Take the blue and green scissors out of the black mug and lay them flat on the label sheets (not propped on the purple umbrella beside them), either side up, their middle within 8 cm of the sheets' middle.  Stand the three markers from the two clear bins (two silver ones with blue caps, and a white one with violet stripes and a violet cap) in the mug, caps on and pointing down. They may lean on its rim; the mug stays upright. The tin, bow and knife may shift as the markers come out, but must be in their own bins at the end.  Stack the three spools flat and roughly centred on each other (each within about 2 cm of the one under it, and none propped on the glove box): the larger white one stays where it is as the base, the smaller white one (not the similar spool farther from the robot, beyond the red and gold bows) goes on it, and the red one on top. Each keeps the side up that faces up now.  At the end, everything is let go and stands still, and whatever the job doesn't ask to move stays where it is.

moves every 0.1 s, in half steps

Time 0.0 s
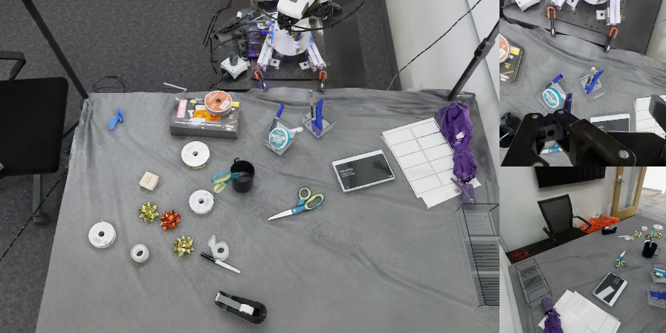C564 R549729476514597519596482521088e545665581

R478520473497510501460
R458542443495520504460
R427570407493534505460
R406590384492544507466
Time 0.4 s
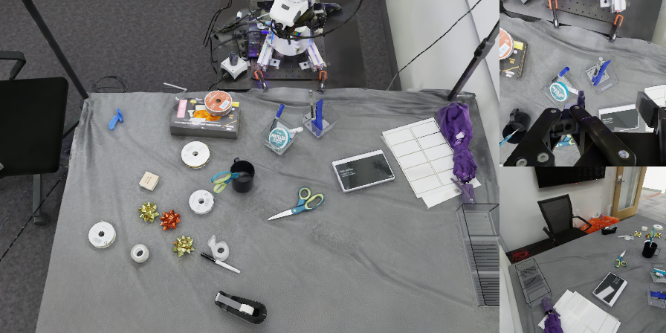C564 R544734468515598514598483513059e545664577

R392600372491550509476
R387604367492552511486
R388602365492552511500
R389598364493552510500
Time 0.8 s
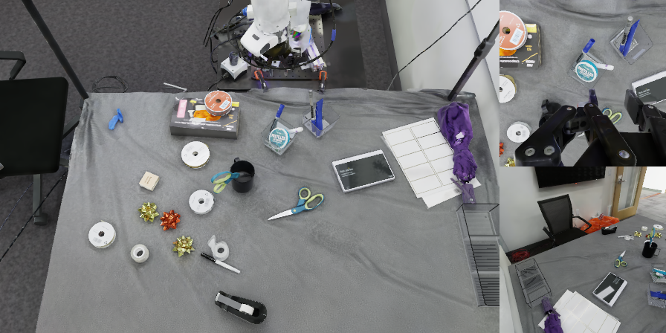C564 R528750450514599505598486489039e545660561

R390594362492552507500
R390590357491552504500
R392590354490552502500
R392592349488552501500
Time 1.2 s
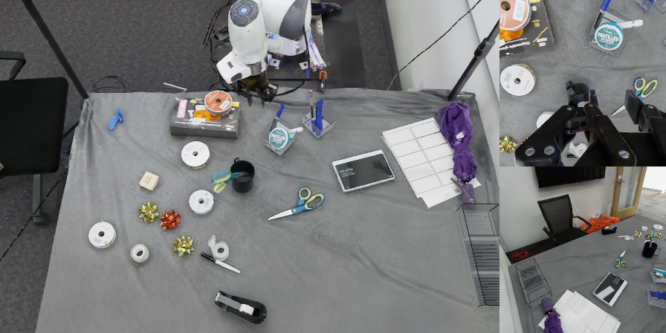C564 R513764431512599496593488466039e543660541

R392592349489552499500
R391594348488552498500
R396588356488550498500
R401584363489546499500
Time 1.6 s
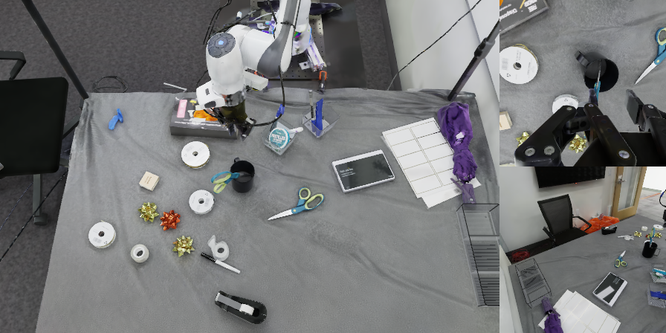C564 R499778413510599487582484445039e540666520

R415570380491540500500
R426558392492534498500
R442540414492528498500
R454528430492522498500
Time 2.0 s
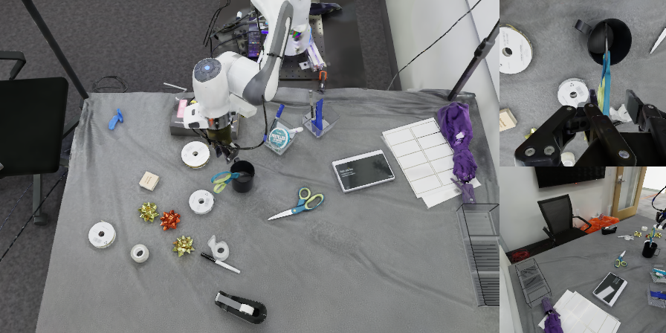C564 R489788400508598482572482433039e537674506

R469512452494514499500
R482502465496510500500
R490494476496506498500
R494492481496506498500
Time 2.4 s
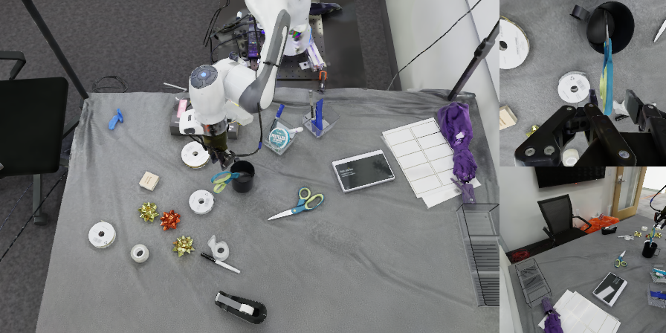C564 R486790397507598481570482431039e536677503

R495492484
R496494486
R497496489
R497498494
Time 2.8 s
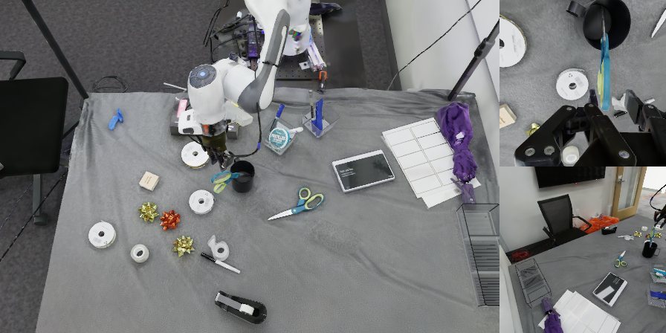C564 R486789395507598480569480430039e536677502

R499500497
hold
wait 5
R504522493500496500500
R506544485500492500500
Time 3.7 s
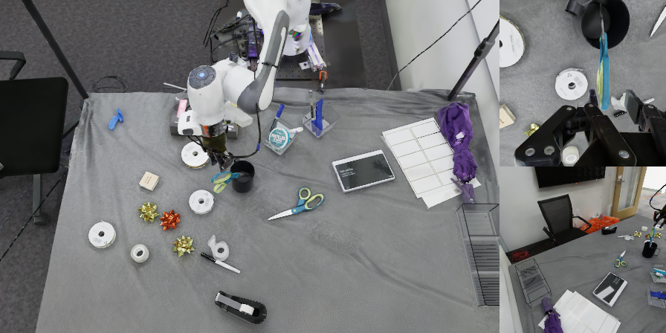C564 R486790395508598480568480430039e536678502

R505560482500492500500
R501570478499492502500
R496572478498494504500
R496568478498494504500
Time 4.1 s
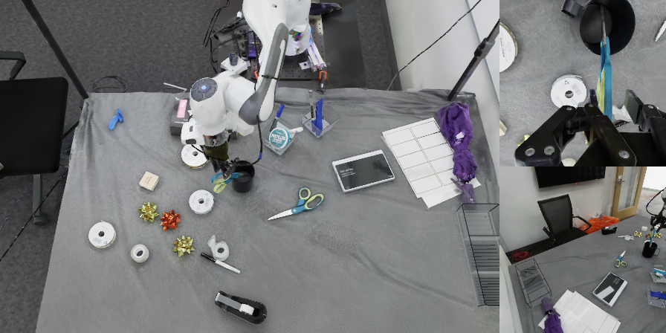C564 R488799393509598481569480430039e535682497

R495562479498494504500
R497556480496494503500
R495538484496494503500
R493520487496496503500
